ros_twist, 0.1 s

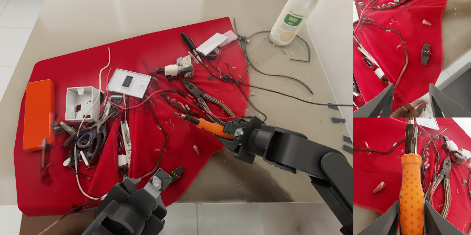R 535 35 88, 50 58 -64, 86 -37 34, 32. L 388 218 133, 54 -22 -81, -60 -78 -19, 47. Camera 347 174 568, 43 -4 -90, -2 -100 4

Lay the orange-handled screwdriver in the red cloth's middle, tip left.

right_twist: {linear: {x: 0.012, y: 0.129, z: -0.012}, angular: {x: -0.01, y: -0.07, z: 0.69}}
right_gripper: {position: 0.000}
left_twist: {linear: {x: 0.000, y: 0.000, z: 0.000}, angular: {x: 0.00, y: 0.00, z: 0.00}}
left_gripper: {position: 0.048}
